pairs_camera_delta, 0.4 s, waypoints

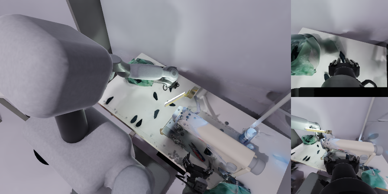R 250 278 913, 32 -36 88, 92 34 -19, 89. L 177 -68 1365, 15 17 97, 94 29 -19, 25. Camera 1159, -2 -50 -86

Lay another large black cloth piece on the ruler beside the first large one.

L: position x=-1 y=-2 z=-6 grip=-6
